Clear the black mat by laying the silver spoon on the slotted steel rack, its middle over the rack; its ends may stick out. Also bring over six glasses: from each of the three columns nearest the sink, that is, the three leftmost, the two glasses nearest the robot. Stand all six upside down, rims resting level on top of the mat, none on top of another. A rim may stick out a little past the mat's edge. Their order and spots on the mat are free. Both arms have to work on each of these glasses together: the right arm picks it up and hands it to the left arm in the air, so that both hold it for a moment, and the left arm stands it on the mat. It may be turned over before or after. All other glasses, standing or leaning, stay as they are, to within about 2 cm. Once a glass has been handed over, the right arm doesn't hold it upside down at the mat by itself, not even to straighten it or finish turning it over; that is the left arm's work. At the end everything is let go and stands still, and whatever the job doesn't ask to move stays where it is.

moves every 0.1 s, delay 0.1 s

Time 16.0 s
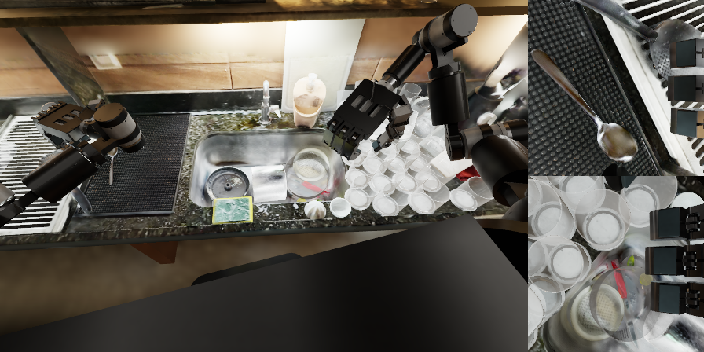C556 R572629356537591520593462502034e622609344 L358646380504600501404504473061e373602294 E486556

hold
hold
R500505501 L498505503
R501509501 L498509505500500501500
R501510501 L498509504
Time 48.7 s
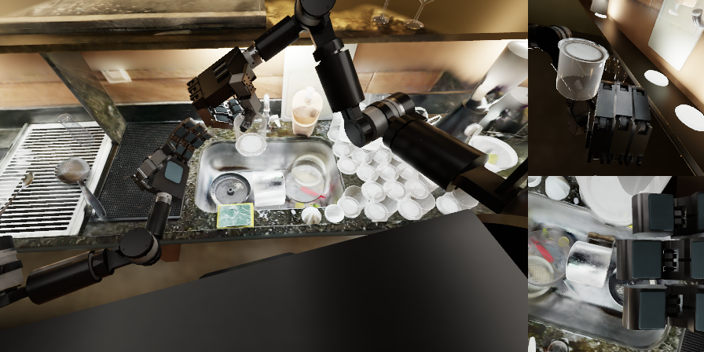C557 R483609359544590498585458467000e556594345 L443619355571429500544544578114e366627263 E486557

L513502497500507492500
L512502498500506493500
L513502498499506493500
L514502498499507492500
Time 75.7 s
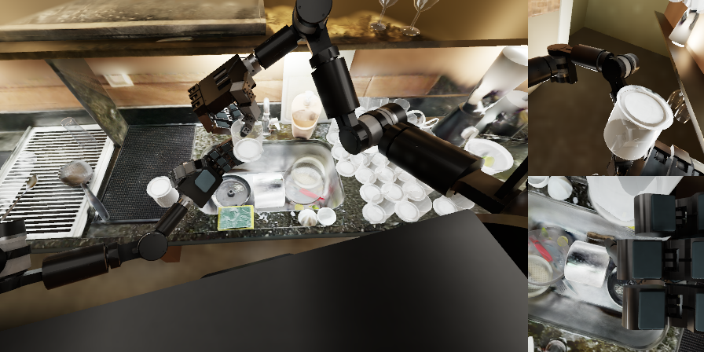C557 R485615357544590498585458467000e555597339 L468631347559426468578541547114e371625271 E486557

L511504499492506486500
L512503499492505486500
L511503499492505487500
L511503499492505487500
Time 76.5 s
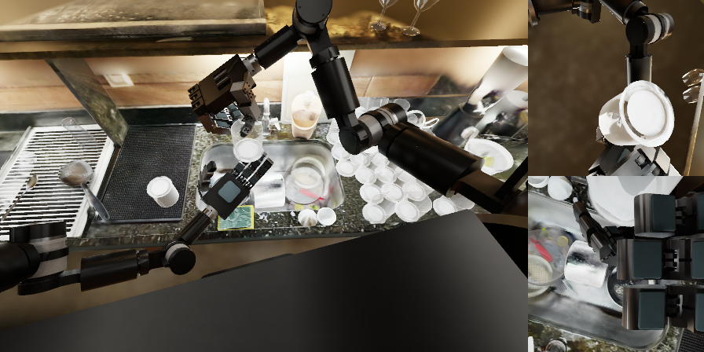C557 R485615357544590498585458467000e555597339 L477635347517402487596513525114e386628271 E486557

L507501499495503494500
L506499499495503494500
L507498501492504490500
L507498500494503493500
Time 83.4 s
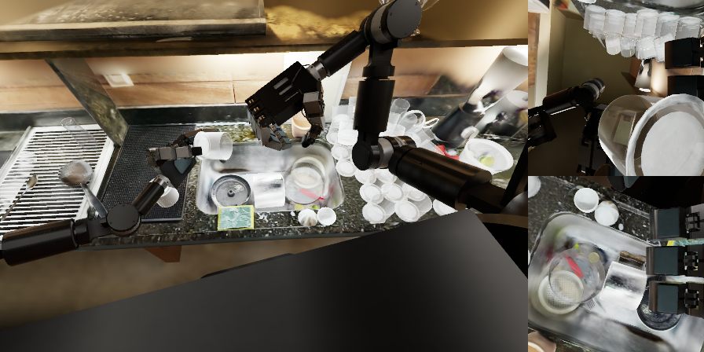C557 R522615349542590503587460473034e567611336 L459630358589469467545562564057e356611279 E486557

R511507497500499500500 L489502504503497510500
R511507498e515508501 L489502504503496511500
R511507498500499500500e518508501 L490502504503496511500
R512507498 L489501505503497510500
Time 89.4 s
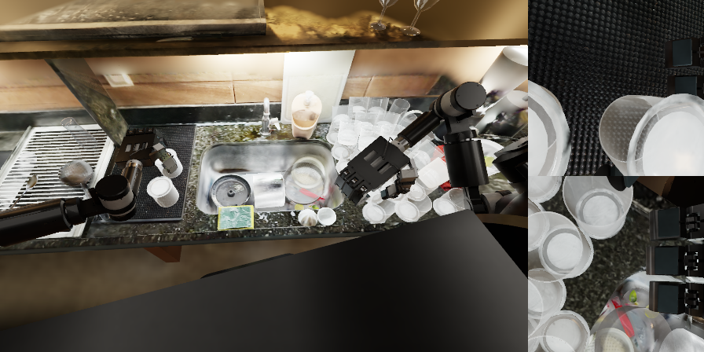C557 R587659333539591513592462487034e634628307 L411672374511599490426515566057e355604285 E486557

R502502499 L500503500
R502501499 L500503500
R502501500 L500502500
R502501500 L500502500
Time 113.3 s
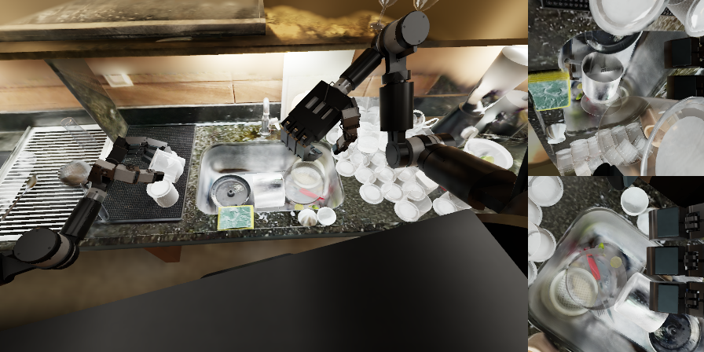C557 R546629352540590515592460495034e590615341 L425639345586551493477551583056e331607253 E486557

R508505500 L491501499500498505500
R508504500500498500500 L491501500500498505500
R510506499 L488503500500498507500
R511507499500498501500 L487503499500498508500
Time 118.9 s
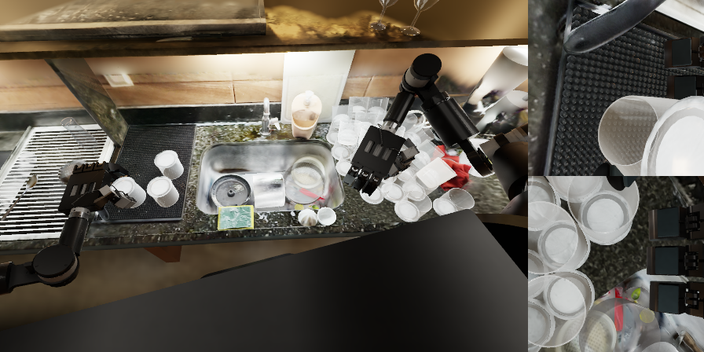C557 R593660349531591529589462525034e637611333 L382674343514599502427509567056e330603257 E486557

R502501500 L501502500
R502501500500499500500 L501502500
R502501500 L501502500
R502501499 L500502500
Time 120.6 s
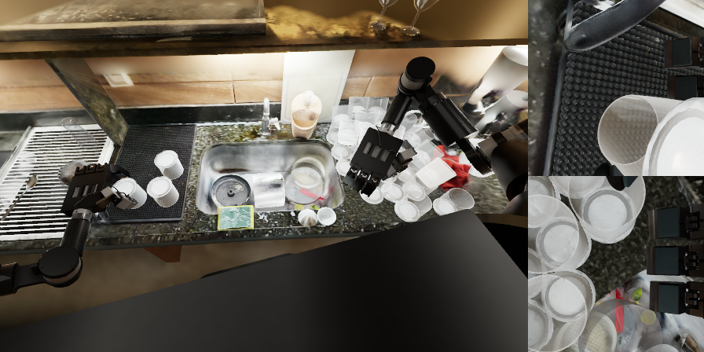C557 R593664350530591529589462526034e636611334 L382676343514599503427508567056e331605257 E486557

R497513501
R499512500
R500512500
R500513500
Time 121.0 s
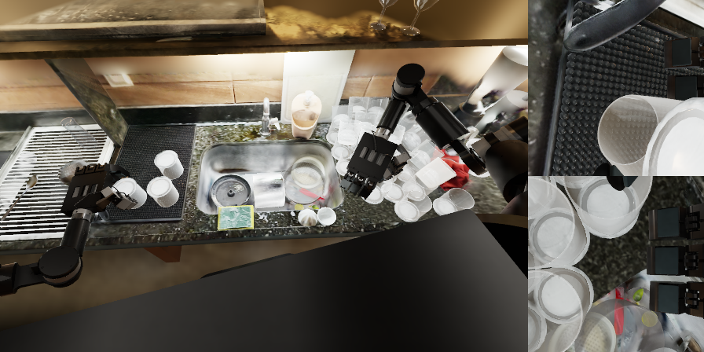C557 R593669351530591529589462527034e634612335 L382676343514599503427508567056e331605257 E486557

R500513500
R500513499
R501513499
R501514500
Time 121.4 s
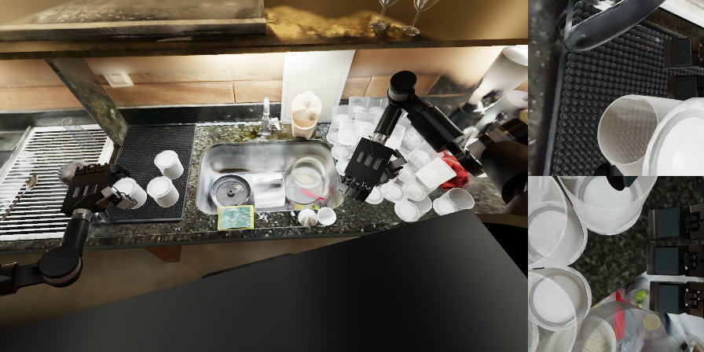C557 R593675351530591529589462527034e632613335 L382676343514599503427508567056e331605257 E486557

R500514500
R500513500
R500513499
R500513499
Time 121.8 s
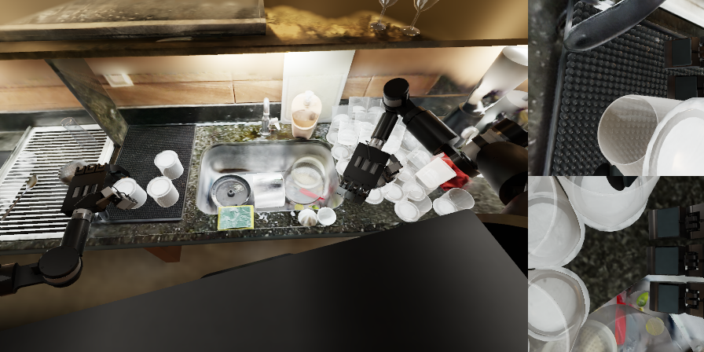C557 R593681351530591529589462527034e630615335 L382676343514599503427508567056e331605257 E486557

R500507500
hold
R500500501500500500468
R501500503500500500468
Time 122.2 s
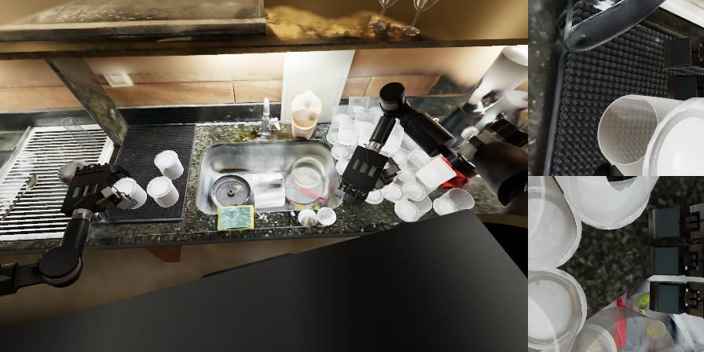C557 R593684351530591529589462527017e629615335 L382676343514599503427508567056e331605257 E486557

R501499503
R500500503
R500500502
hold
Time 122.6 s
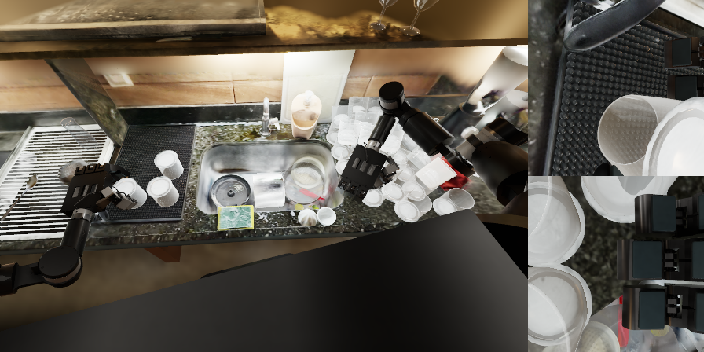C557 R593684352530591529589462526000e628615335 L382676343514599503427508567056e331605257 E486557

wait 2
R499494499
R499488498
R496481497
R495475497
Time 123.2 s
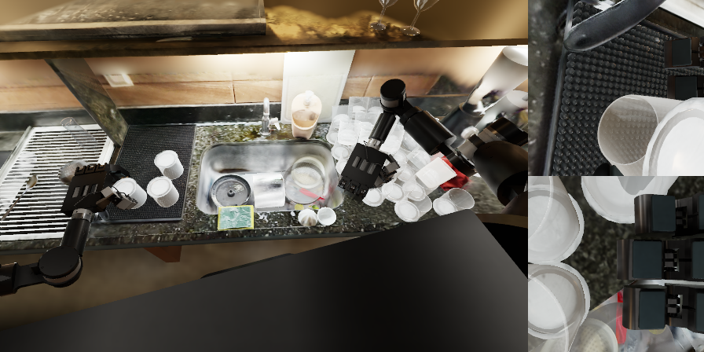C557 R592680351530591529588462527000e629614335 L382676343514599503427508567056e331605257 E486557

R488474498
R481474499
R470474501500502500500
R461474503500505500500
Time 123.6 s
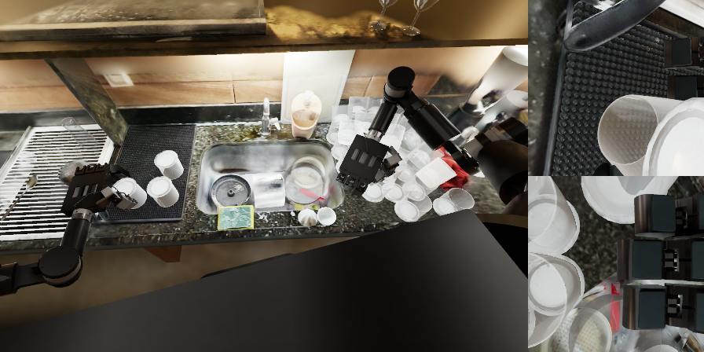C557 R586669350532591528588461526000e630613336 L382677343514599503427508567056e331605257 E486557

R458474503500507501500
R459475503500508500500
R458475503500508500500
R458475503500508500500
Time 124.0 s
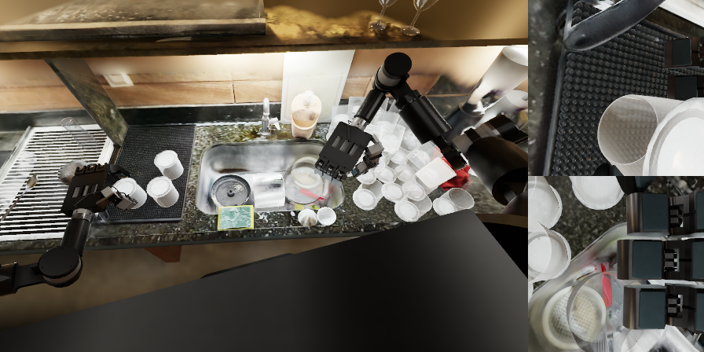C557 R569658351535591524590460517000e623613340 L382677343514599503427508567056e331605257 E486557

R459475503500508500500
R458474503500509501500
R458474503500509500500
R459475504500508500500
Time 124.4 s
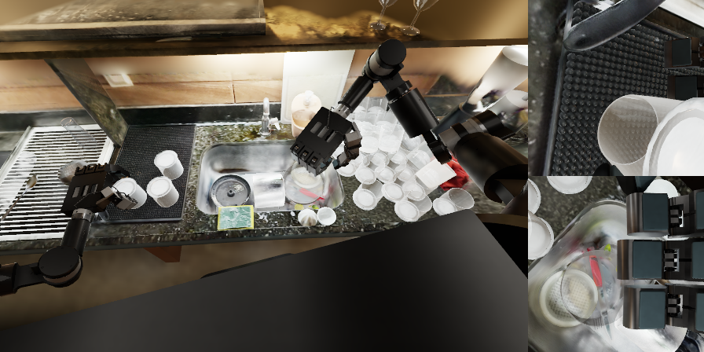C557 R551647353539591518592460505000e614612343 L382677343514599503427508567056e331605257 E486557

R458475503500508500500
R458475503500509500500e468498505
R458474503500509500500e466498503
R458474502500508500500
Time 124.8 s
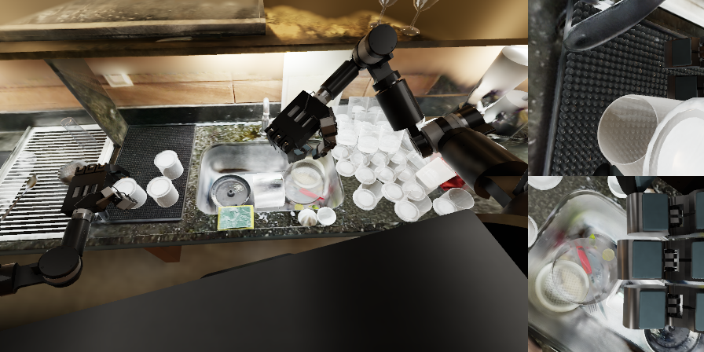C557 R533636354541590512591459492000e603610347 L382677343514599503426508567056e331605257 E486557

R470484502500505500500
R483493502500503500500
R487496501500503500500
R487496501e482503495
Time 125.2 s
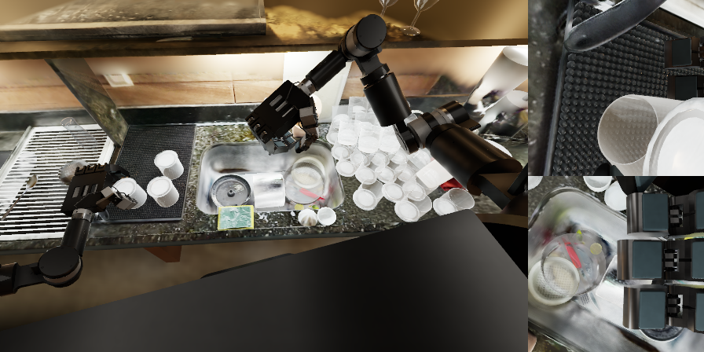C557 R521630355542590508590459486000e594608348 L382677343514599503427508567056e331605257 E486557

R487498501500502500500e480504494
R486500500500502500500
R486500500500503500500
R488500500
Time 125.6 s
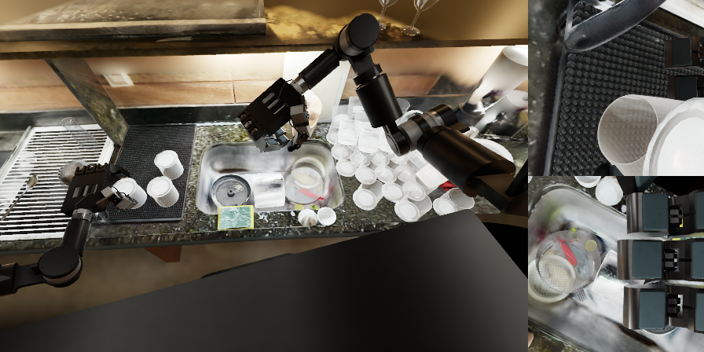C557 R516629355542590506590459482000e588609347 L382677343514599503426508567056e331605257 E486557

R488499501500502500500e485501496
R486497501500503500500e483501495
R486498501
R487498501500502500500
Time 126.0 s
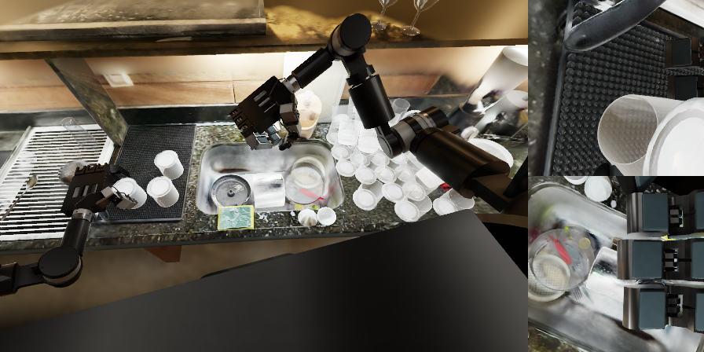C557 R510628356543590505589459479000e583608346 L382677343514599503426508567056e331605257 E486557

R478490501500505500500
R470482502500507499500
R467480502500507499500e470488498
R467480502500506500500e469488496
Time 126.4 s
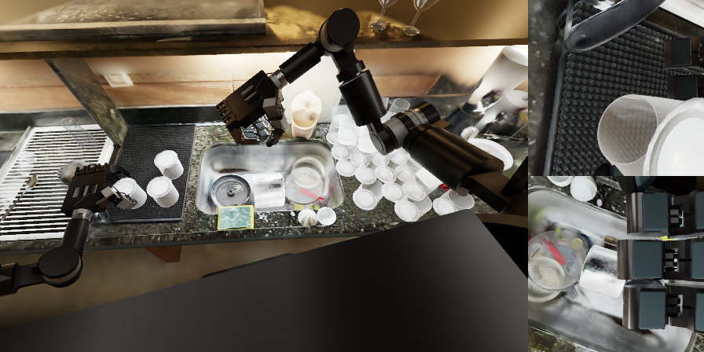C557 R500623356544590501586458472000e576605346 L382677343514599503426508567056e331605257 E486557

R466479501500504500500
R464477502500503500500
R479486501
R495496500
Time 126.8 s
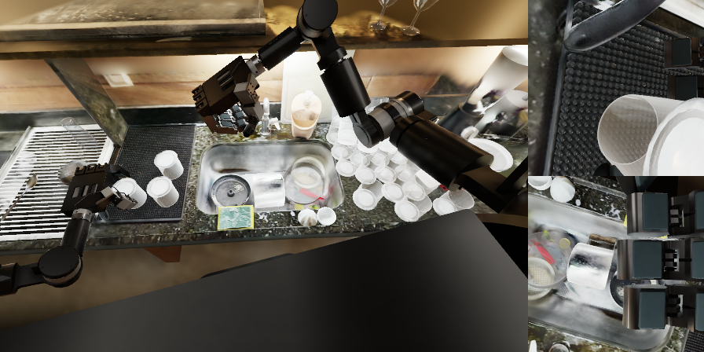C557 R486615357543590497585458467000e565598346 L382677343514599503426508567056e331605257 E486557

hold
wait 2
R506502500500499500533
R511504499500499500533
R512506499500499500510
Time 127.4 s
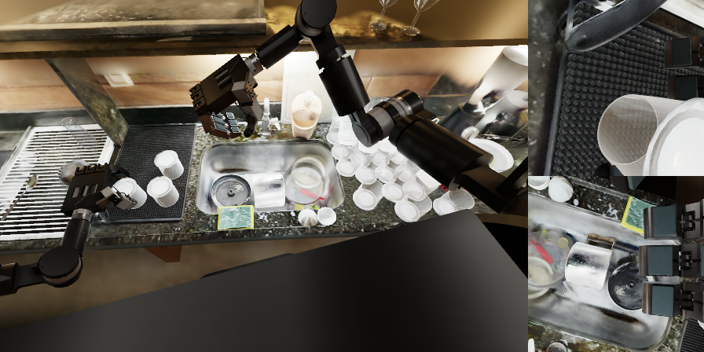C557 R486615357544590498585458467030e564598345 L382677343514599503426508567056e331605257 E486557

R513506499
R513505499e501510493
R513505499500499500500e499509492
R513506498
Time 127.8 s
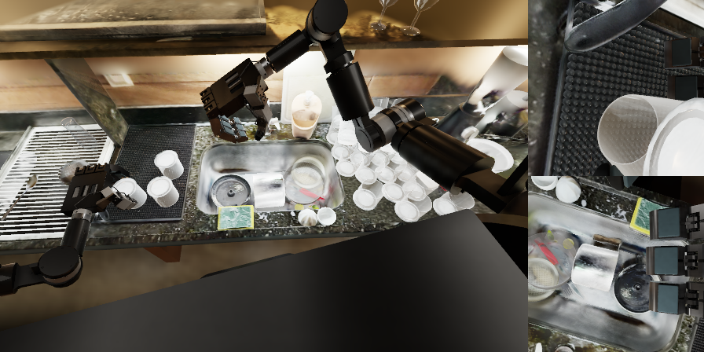C557 R492617357544590498585458468034e567602344 L382677343514599503426508567056e331605257 E486557

R512505498500499500500
R513505499500498501500
R513505499
R512506499500498500500e501507495
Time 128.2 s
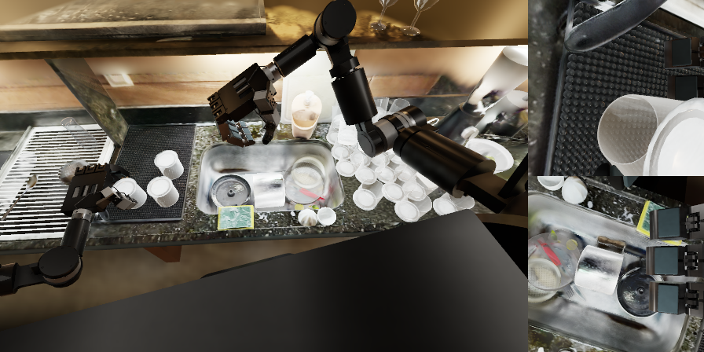C557 R497620356543590499586459470034e569605343 L382677343514599503426508567056e331605257 E486557

R512506499e500506495
R513505498500498500500
R513505498
R513505499501498500500
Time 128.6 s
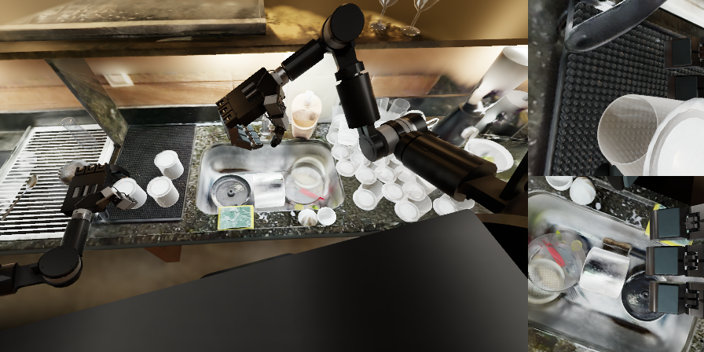C557 R503622355543590501587459473034e571608342 L382677343514599503426508567056e331605257 E486557

R513505499
R513505499500498500500
R512506499
R512505498500498500500e502506495
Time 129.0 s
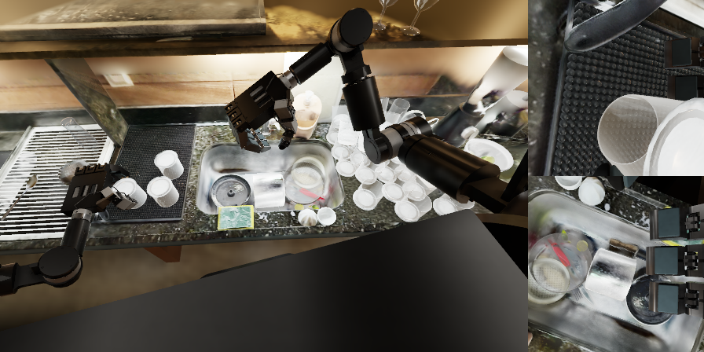C557 R508624355543590503588459475034e574610341 L382677343514599503426508567056e331605257 E486557

R513505498e502506495
R513506499500498500500
R513506499
R513505499500498500500
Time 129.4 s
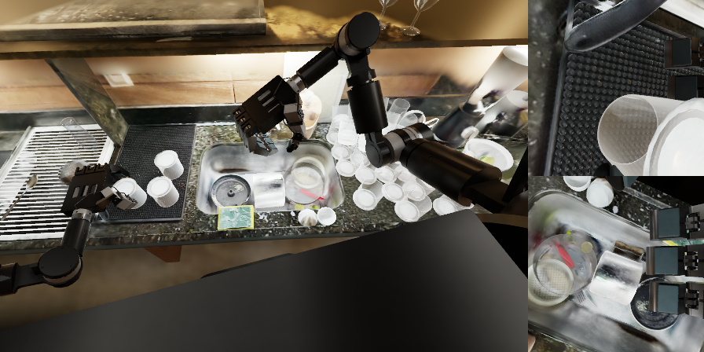C557 R514627354543590504588459477034e576612340 L382677343514599503426508567056e331605257 E486557

R513505499
R513505498500498501500
R513506498
R512505499500498500500
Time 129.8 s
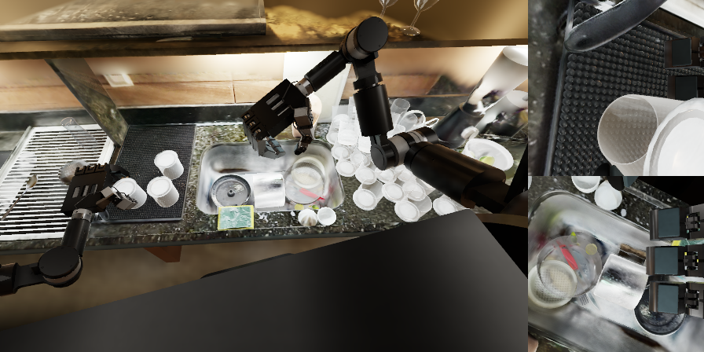C557 R519629353542591506589460480034e580614339 L382677343514599503426508567056e331605257 E486557

R512505499
R513505499501498500500
R513506499
R513505498500498500500
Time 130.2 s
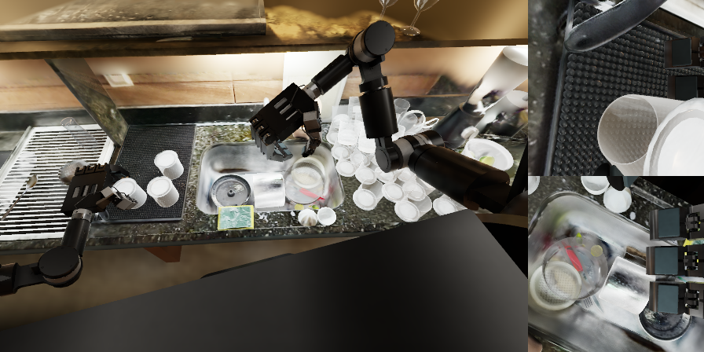C557 R525631353542591508590460482034e583616339 L382677343514599503426508567056e331605257 E486557

R513505498
R513505499500498500500
R513506499
R512505498500498501500
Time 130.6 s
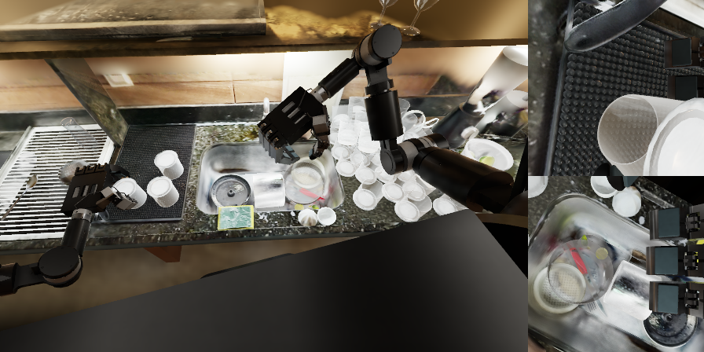C557 R530634352542591509590460484034e587617338 L382677343514599503426508567056e331605257 E486557

R512505498
R513505499500498500500
R513506499
R513505499501498500500
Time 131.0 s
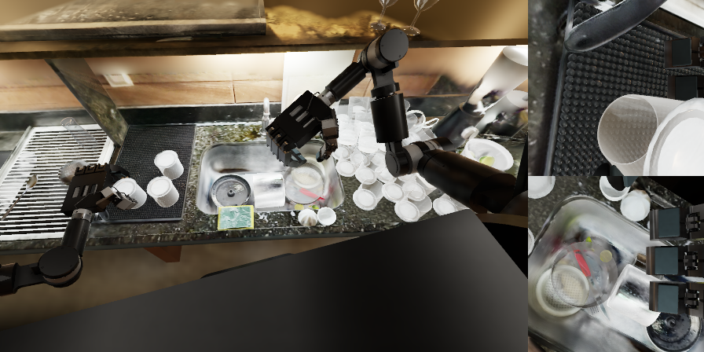C557 R535636352541591510591461487034e591619337 L382677343514599503426508567056e331605257 E486557

R513505498
R513505498500498500500
R513506499
R512505499500498500500
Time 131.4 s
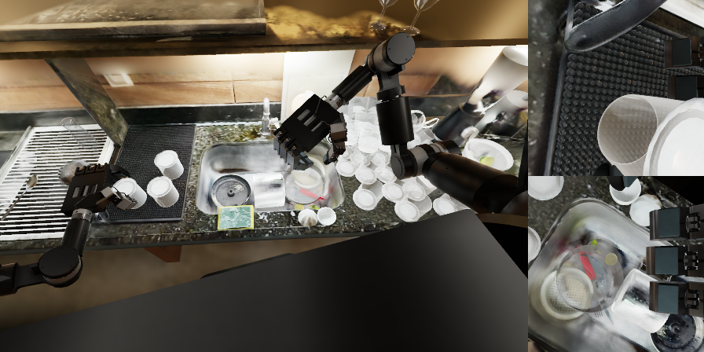C557 R541638351540591512591461489034e594620336 L382677343514599503426508567056e331605257 E486557

R512505499500498500500
R513505498500498501500
R513505498500498501500
R513505499500498500500
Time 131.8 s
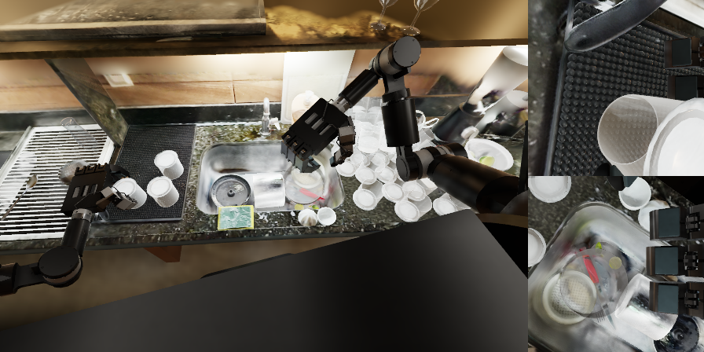C557 R546641350539591513592461492034e598621335 L382677343514599503426508567056e331605257 E486557

R513505499
R513505498500498500500
R513506498501497500500
R512505499
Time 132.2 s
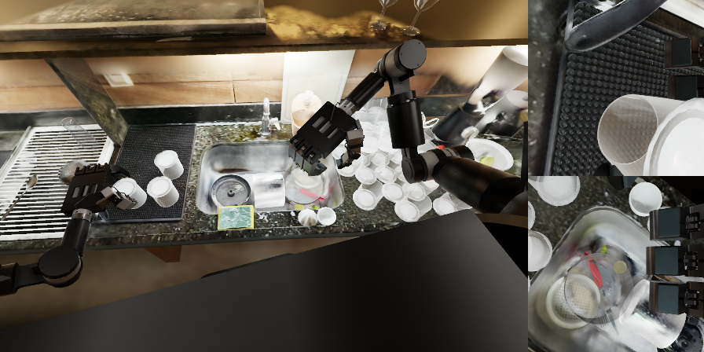C557 R552643350539591515592461494034e602622334 L382677343514599503426508567056e331605257 E486557

R512505499500499500500
R513505498500498500500
R513505498e516499499
R513505499500498500500e517499499
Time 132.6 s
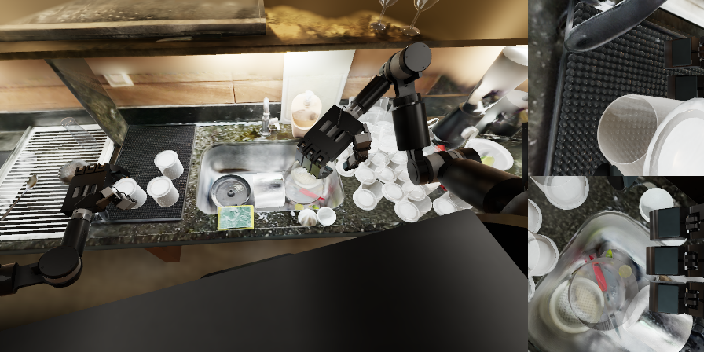C557 R558645349539591517592461497034e606623333 L382677343514599503426508567056e331605257 E486557

R513506499
R513505499500498501500
R513505498
R513505498500498500500
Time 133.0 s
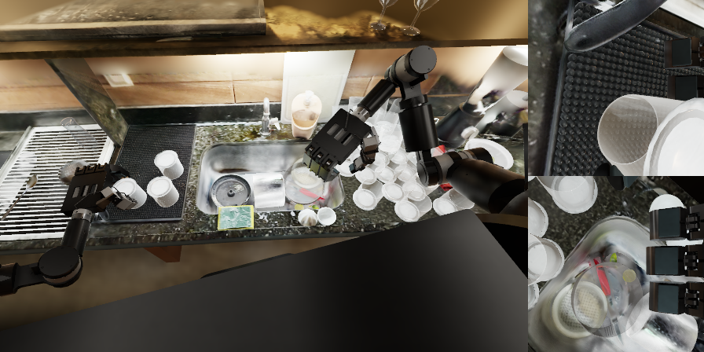C557 R563648349537591518593462499034e611622332 L382677343514599503426508567056e331605257 E486557

R513506499
R512506499e517498498
R512506498500499500500e518497497
R512506498
